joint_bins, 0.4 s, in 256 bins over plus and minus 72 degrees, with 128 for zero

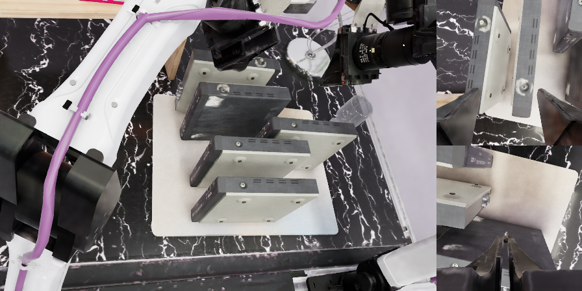R joints 11 95 97 -60 -1 4, 375 -221 243, 53 13 -84, 15 -99 -5, 5. L joints -32 116 127 -59 35 42, 384 -19 294, 18 -77 -61, -98 -10 -15, 58. Camera 5 202 697, 42 -33 -85, -14 -94 29

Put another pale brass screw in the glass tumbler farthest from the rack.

95 131 119 140 128 125 0 122 141 132 130 123 129 168
